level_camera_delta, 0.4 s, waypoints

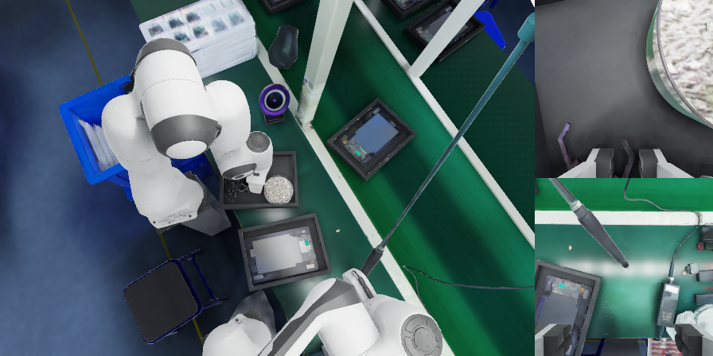R 243 764 -119, 2 100 0, 47 -1 -88, 78. L -25 1047 324, 0 100 1, -16 1 -99, 20. Camera 1072, 0 96 27, 100 0 0

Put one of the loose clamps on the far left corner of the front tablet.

L501505498499500500502
